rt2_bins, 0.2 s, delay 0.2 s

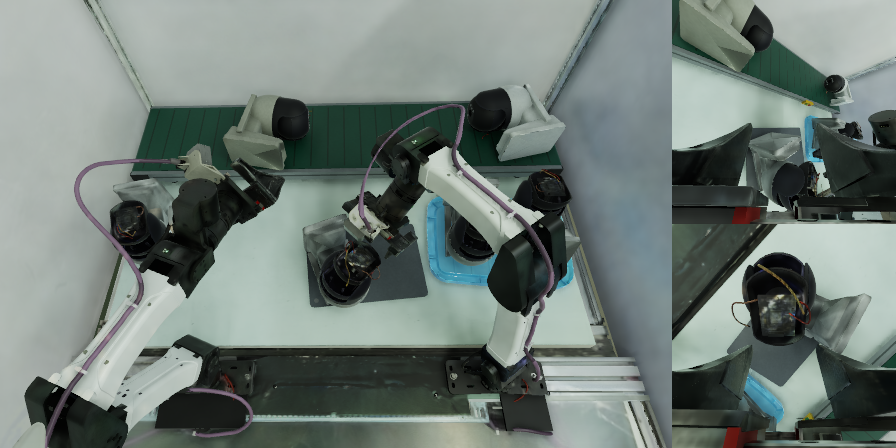R 238 -46 183, -36 51 -78, 69 71 14, 85. L 312 173 267, 92 -27 -28, -2 -75 66, 86. Camera -175 8 951, 51 2 -86, 1 -100 -2

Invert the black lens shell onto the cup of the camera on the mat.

0 128 128 128 128 128 128 1 128 131 130 120 125 138 0
